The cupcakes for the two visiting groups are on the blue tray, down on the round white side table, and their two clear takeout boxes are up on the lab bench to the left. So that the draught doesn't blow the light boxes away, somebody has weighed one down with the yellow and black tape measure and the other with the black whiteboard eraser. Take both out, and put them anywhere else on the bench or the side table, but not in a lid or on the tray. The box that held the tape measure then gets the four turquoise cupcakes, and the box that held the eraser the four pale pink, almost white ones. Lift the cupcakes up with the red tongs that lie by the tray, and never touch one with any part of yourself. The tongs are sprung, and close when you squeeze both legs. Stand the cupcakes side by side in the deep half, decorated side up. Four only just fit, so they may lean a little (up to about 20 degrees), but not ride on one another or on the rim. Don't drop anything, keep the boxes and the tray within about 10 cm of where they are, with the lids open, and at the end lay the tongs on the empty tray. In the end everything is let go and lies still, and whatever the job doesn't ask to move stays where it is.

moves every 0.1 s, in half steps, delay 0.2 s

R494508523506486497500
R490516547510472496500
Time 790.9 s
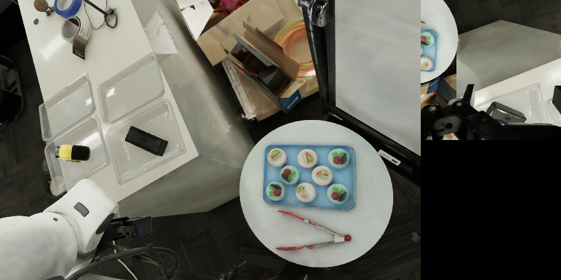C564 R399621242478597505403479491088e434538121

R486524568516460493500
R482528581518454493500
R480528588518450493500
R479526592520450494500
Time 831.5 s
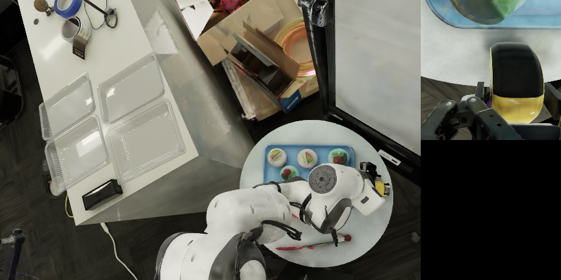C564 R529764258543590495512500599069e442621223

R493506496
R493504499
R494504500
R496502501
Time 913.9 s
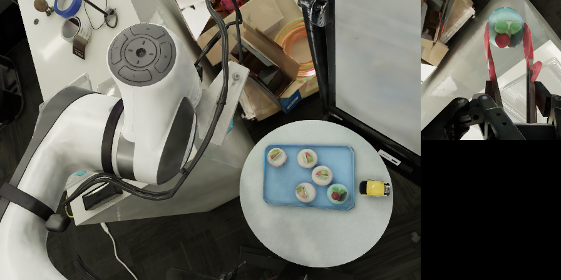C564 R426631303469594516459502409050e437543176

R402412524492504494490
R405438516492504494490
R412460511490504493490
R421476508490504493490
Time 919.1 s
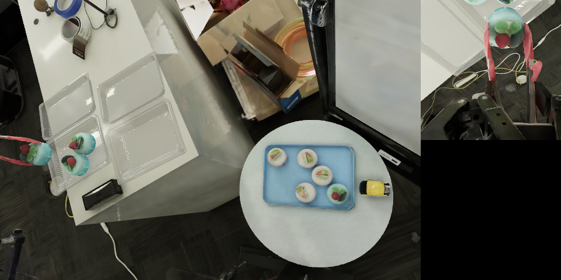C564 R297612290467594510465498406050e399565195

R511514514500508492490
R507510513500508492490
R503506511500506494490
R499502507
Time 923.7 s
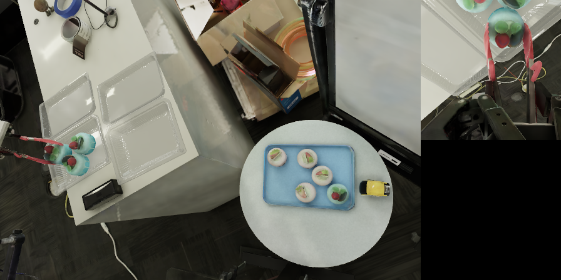C564 R294633293472596510462499408050e395573198

R496502507
R496502507
R496502507
R497502506
R497504506
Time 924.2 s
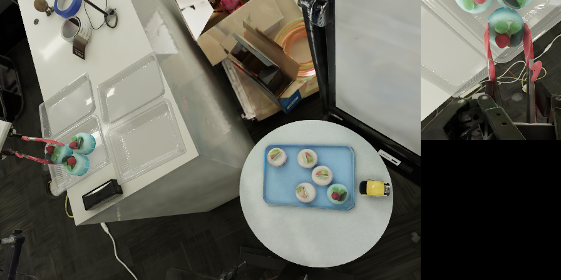C564 R294634293472595511461499408050e395573198

R499504504
R497504503
R497502503
hold
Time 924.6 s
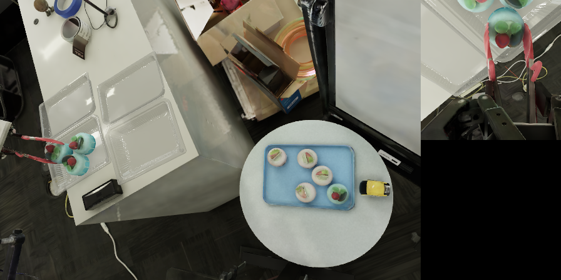C564 R294634294472595511461500408050e395573198

hold
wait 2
R499498501501498501514
R499498501501498501505
R499500501501498501505
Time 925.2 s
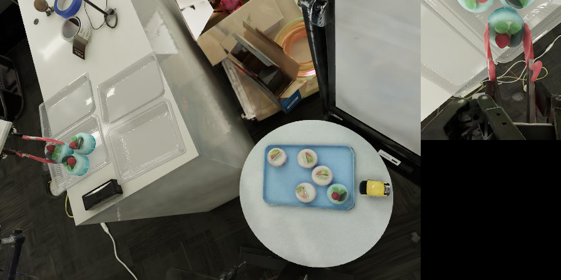C564 R294634294472595512462500408050e395573198

hold
hold
hold
hold
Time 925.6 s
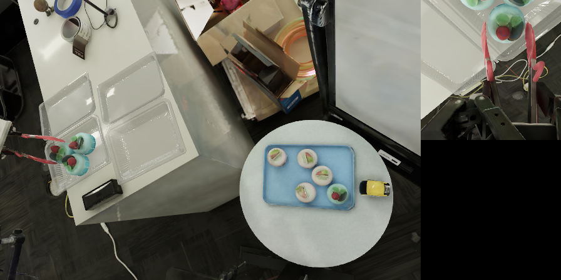C564 R294634294472595512462500407055e395573198

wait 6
R500498497
R500498497
R500498497
R500498497
R500498497
R500498497
R500498497
R500498497
R500498497
hold
hold
hold
R504450499
R507402499
R533394501
R558406504
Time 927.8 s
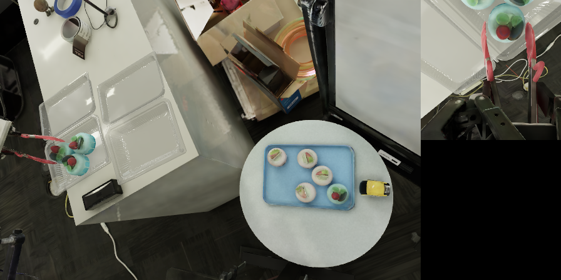C564 R294630295471595513462501407055e396571198

R578432507
R564466504494500497500
R571488500494498497500
R576500494494498497500
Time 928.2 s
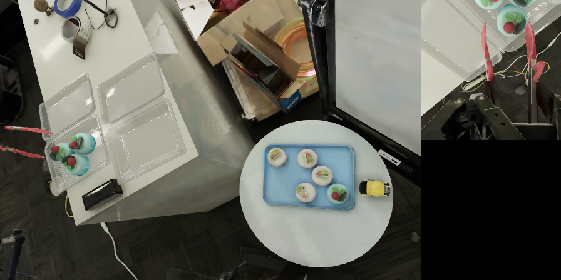C564 R303616297470594515462502408055e399567196

R588502494494498497500
R575498496
R578494499
R578494499
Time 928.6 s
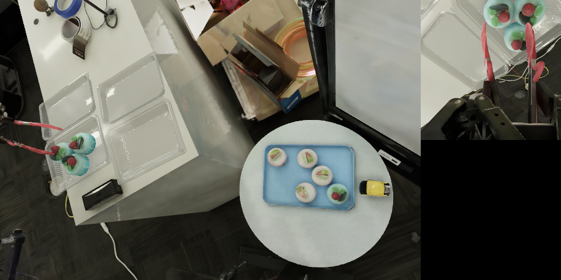C564 R314616298472595512462501407055e405562194

R585494500
R571494500
R575494501
R576492503499498501500
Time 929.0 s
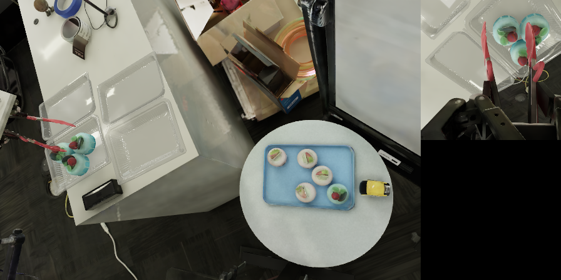C564 R326615300472595512462500407055e411556191

R583492504
R569492504
R572492504
R575492504
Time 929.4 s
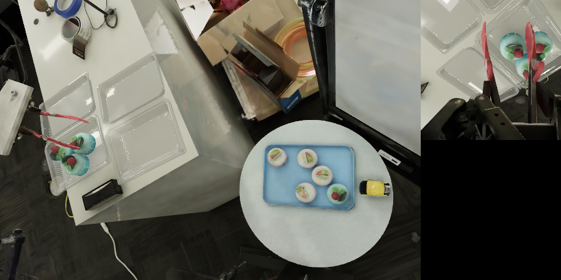C564 R339615301472595511463500407055e416553189

R583490507
R569490507
R574490509
R576490509501498501500
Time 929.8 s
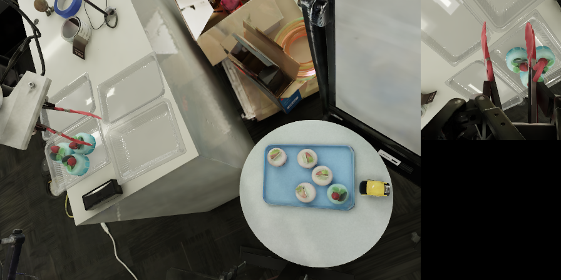C564 R350614302472595511463500407055e421550186

R585490511
R571490509
R574488509
R575488507
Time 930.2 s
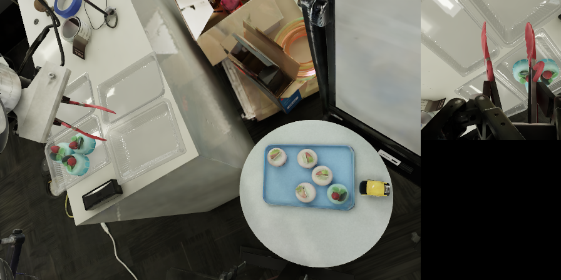C564 R363613304472595511464500407055e424548184

R583488507
R569488504
R572488504
R576486503496496501500
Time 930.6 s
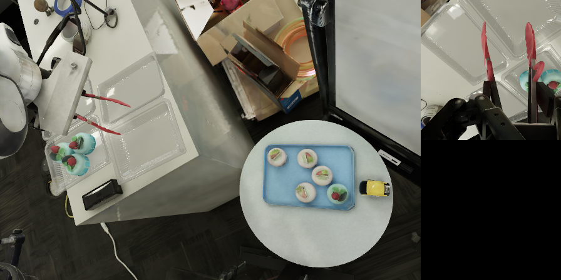C564 R374613306472595513463502407055e427546182

R583486504496496501500
R569486504
R571490503
R574492500
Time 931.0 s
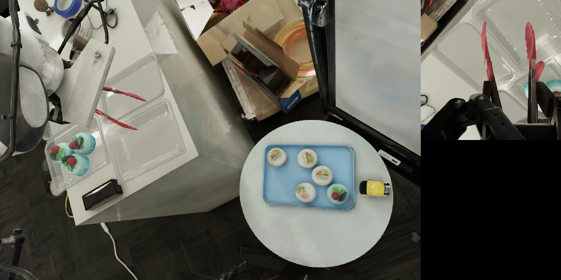C564 R387612307472595512464501407055e430546181

R582494500
R568494497
R569500496
R572506493
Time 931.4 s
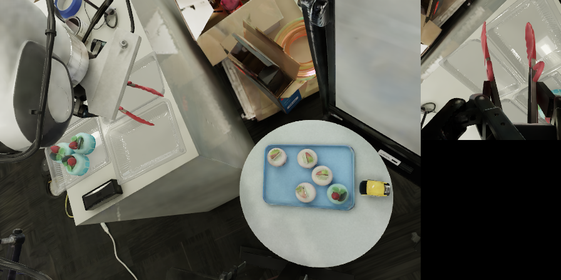C564 R399612308472595512464501407055e433545181

R581510490497496503500
R566508490
R565514486
R565520483
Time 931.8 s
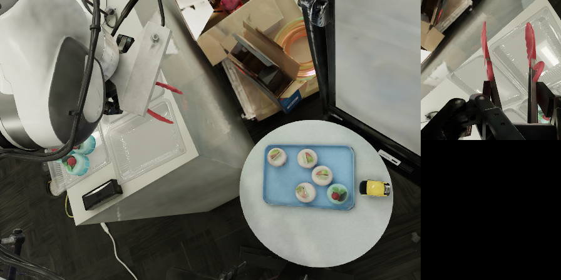C564 R411615308472595512464501407055e435545180

R571526480
R558520484
R557526483
R555532482501498501500
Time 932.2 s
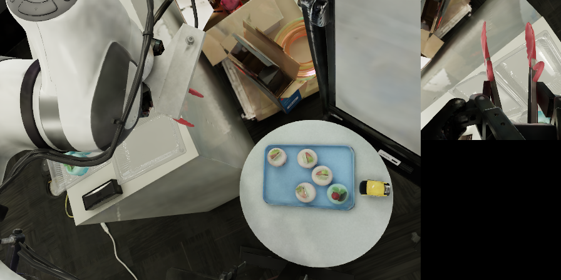C564 R422620305472595510465500406055e437544179

R561542479
R550534484
R548538483
R545542480503498503500
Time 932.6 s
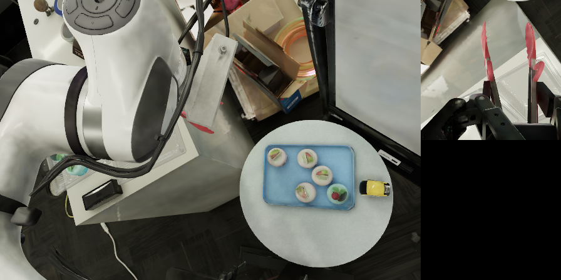C564 R431626301472595509466499406055e439544177

R548550475
R540540480
R540544480
R540546477
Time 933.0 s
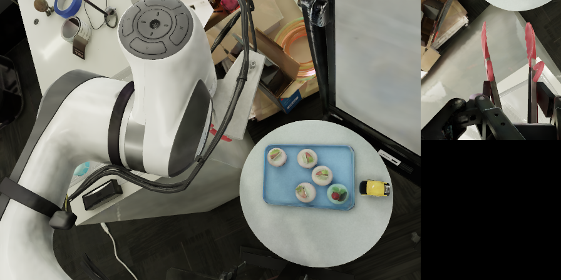C564 R439635297471595509467498406055e440543176

R544554473
R535542479
R538544479
R538546479
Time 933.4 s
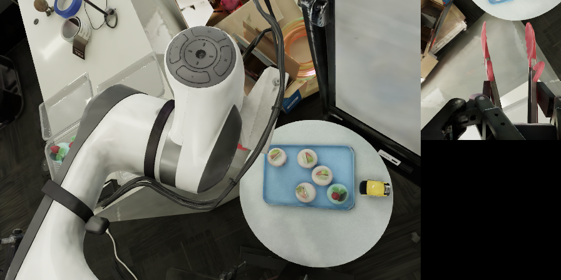C564 R445644292471595508467498406055e442543175

R544552476504498501500
R535540482
R538544482
R541546484
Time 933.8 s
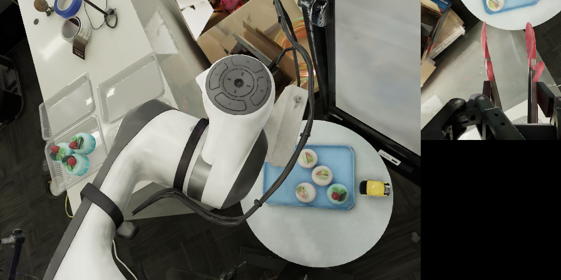C564 R452653287471595508467498406055e443543175

R547556482
R538546490
R541552490
R542556492
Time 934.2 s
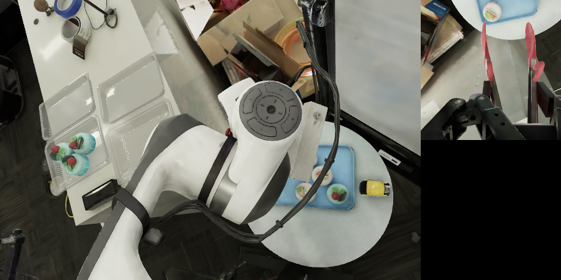C564 R458661281471595509467499406055e444543175

R548564489503498500500
R540554494
R542556494
R544558493
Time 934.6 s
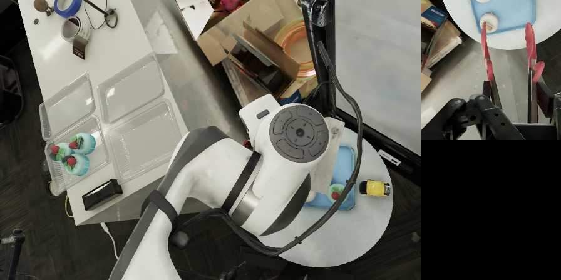C564 R464669276471595509468499405055e447544176

R550566490
R542554494
R545558494503498503500
R548560494
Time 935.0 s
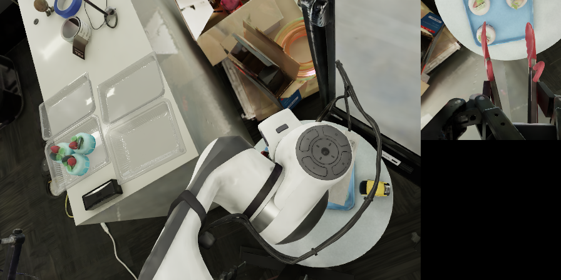C564 R471678271471595509468499405055e449546178

R554568492
R545558497
R547560496
R547564496
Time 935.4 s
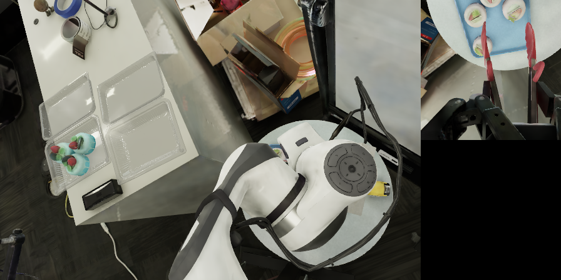C564 R477687267470595509468499405055e453548181

R552570493
R545558497503498500500
R548562494
R551564494
